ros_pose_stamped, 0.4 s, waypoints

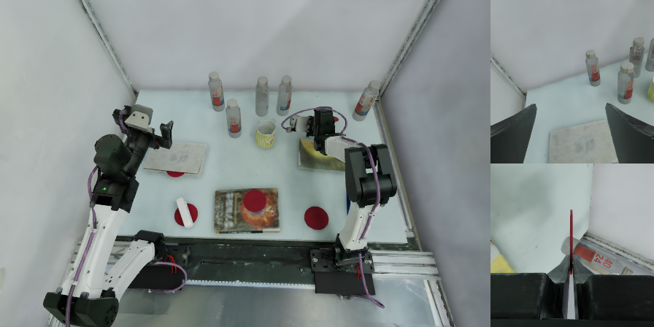R 514 -294 106, 83 -9 -55, 54 -6 84, 4. L 307 270 363, 98 -19 4, -18 -96 -23, 87. Camera -175 -24 950, 50 5 -86, 4 -100 -3
right_pose: {position: {x: 0.5139, y: -0.2944, z: 0.1057}, orientation: {x: 0.654, y: 0.587, z: 0.318, w: 0.355}}
right_gripper: {position: 0.0039}
left_pose: {position: {x: 0.3068, y: 0.2696, z: 0.3625}, orientation: {x: -0.678, y: 0.149, z: -0.720, w: 0.015}}
left_gripper: {position: 0.0872}

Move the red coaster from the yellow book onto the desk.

right_pose: {position: {x: 0.6028, y: -0.3085, z: 0.0915}, orientation: {x: 0.641, y: 0.616, z: 0.314, w: 0.332}}
right_gripper: {position: 0.0000}
left_pose: {position: {x: 0.3068, y: 0.2696, z: 0.3628}, orientation: {x: -0.677, y: 0.149, z: -0.720, w: 0.015}}
